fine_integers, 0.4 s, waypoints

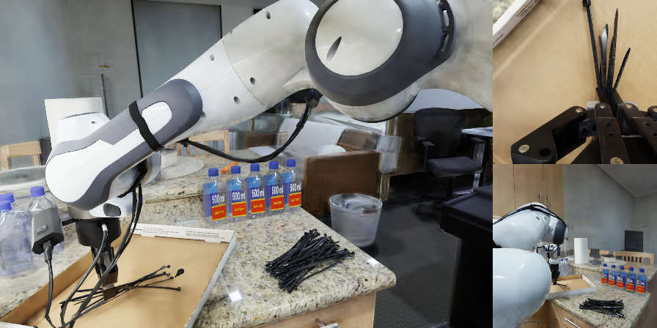R 607 453 36, -1 0 -100, 99 14 -1, 7. Camera 11 435 422, 87 -43 -24, -45 -89 -2
60704,45312,3604,-20499,-23711,81,742

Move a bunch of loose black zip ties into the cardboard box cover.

60810,45304,2783,-20593,-23721,35,0
